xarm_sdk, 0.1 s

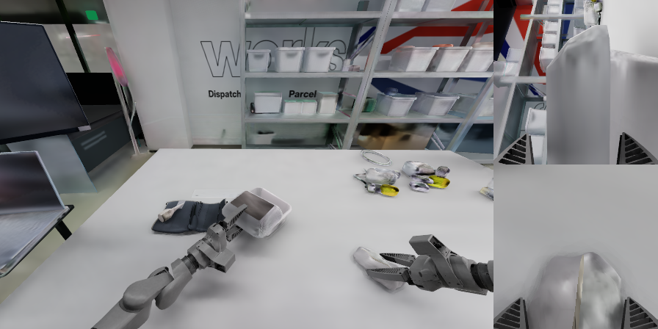R 246 -432 23, 55 37 -74, 56 -83 0, 91. L 389 35 109, 76 -65 3, 2 -2 -100, 82. Base. Camera -118 25 639, 86 0 -50, 0 -100 0
right.set_servo_cartesian([245.9, -431.8, 22.9, 179.9, -41.9, 34.1])
right.set_gripper_position(648)
left.set_servo_cartesian([389.4, 34.8, 109.3, -88.6, -0.1, -130.4])
left.set_gripper_position(581)
base.move(0.0, 0.0, 0.0)

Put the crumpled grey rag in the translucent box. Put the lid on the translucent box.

right.set_servo_cartesian([245.6, -431.5, 22.7, 179.9, -41.9, 34.1])
right.set_gripper_position(558)
left.set_servo_cartesian([390.0, 36.5, 113.3, -86.5, 0.1, -130.3])
left.set_gripper_position(495)
base.move(-0.1, 0.0, 0.0)
